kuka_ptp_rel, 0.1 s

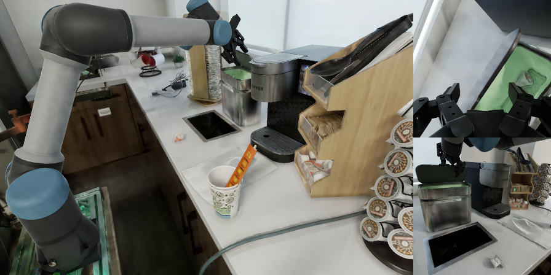R joints -161 -57 65 -136 -106 78, 777 330 288, 64 -7 -76, -70 -45 -55, 71. Camera 211 -548 497, 33 80 -50, 90 -43 -9

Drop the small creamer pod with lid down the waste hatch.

PTP_REL {A1 0.18, A2 -0.57, A3 1.45, A4 -1.17, A5 -0.14, A6 0.11}
GRIP(70.6)
